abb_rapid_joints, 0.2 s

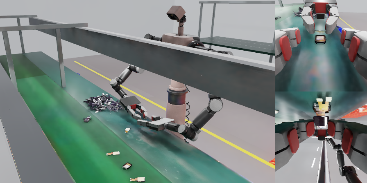R joints -63 97 -103 26 85 -73 -124, 312 16 46, -6 97 -25, -100 -6 3, 30. L joints -92 -72 134 -48 53 -59 -40, 307 48 42, 6 -96 -27, -100 -6 -3, 106. Torso joints 73. Base. Camera 1095 1452 855, -43 -84 -34, -89 46 0
T_ROB_R: MoveAbsJ [-63.3,96.6,-103.4,26.0,85.0,-72.7,-124.1], vmax, fine, tool0;
T_ROB_R: g_MoveTo 29.7;
T_ROB_L: MoveAbsJ [-92.2,-71.7,133.5,-47.8,53.1,-59.4,-40.1], vmax, fine, tool0;
T_ROB_L: g_MoveTo 106.0;
Set_torso [73.1];
Set_base [0.0,0.0,0.0];

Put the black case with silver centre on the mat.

T_ROB_R: MoveAbsJ [-63.1,96.6,-102.9,25.5,84.7,-72.7,-124.5], vmax, fine, tool0;
T_ROB_R: g_MoveTo 29.4;
T_ROB_L: MoveAbsJ [-92.2,-71.8,133.5,-47.4,53.1,-59.5,-39.9], vmax, fine, tool0;
T_ROB_L: g_MoveTo 105.6;
